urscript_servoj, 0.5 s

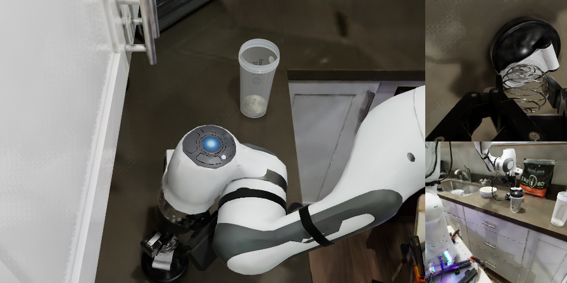R joints -2 16 10 -114 -5 146 34, 661 99 64, 26 4 -97, 34 93 12, 51. Camera 448 437 906, 19 -56 -80, -95 -32 0
servoj([-0.0294, 0.2722, 0.1832, -1.9981, -0.0935, 2.5439, 0.5912])
rq_move(108)

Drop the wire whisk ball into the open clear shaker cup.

servoj([-0.0313, 0.2605, 0.1838, -2.0065, -0.0904, 2.5420, 0.5882])
rq_move(222)
